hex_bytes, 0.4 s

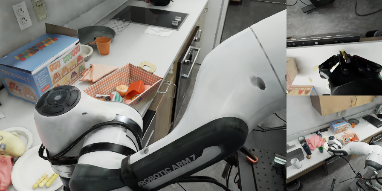R -159 570 282, -8 99 7, -44 2 -90, 11. Camera 819, 0 65 76, 100 0 0

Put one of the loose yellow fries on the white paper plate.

7567CC8017FE7FB7F8FF7
